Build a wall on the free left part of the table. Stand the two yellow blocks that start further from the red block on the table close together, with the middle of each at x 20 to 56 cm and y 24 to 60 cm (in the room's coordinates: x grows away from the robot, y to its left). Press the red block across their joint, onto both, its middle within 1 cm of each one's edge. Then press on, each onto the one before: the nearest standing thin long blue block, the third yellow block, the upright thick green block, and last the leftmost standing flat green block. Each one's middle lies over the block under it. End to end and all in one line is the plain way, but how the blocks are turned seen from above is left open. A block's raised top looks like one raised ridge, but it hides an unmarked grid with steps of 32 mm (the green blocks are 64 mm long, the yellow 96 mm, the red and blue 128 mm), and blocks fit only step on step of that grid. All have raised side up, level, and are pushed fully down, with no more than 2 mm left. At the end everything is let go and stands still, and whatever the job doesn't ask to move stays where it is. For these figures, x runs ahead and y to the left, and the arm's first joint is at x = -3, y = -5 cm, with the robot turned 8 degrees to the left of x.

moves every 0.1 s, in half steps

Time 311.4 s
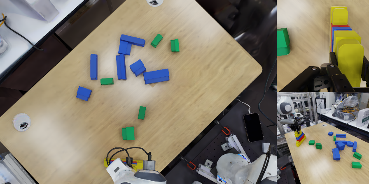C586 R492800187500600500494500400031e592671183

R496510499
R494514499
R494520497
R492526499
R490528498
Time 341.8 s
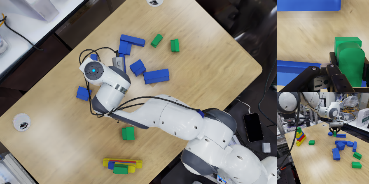C586 R461819288498600501508501400031e559712227

R535364380496506497490
R544386347494508497490
R553404328495508495490
R557414321495510495490
R559416321496510497490
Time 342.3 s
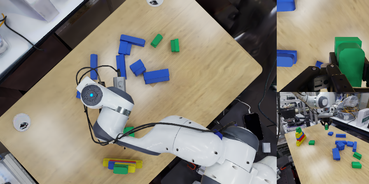C586 R465795262499600501505501400031e569690213

R558416325496510499490
R555414329496512499490
R555412331498512500490
R553412332496512499490
R551422328496510499490
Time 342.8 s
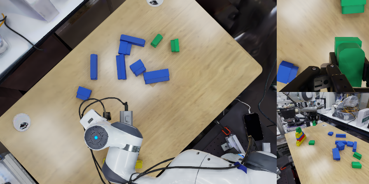C586 R472779231500600501499501400031e582677197

R550430326496510499490
R548452327496510499490
R547468329496508499490
R543494345496506501490
R538512360496506501490
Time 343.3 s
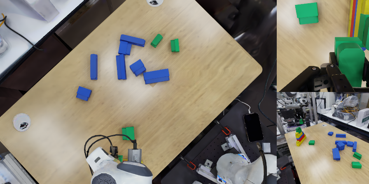C586 R480773200501600502496502400031e593671184

R529538395494504501490
R516556424493504503490
R505562456493504503490
R498562475493504505490
R488546484493502505490
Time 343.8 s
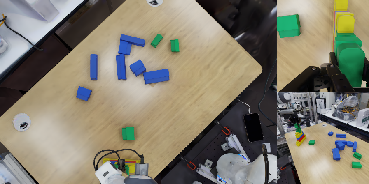C586 R485782189501600502495502400031e596670181

R484536487493502503490
R480520489495502503490
R478508488495502503490
R475502490495502503490
R477500490
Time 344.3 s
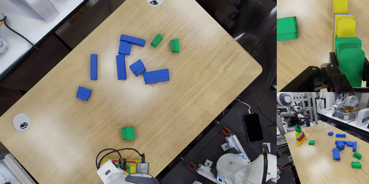C586 R486786189501600502494502400031e594670182

R477498490
R477498490
R479500491
R481500491
R485500494
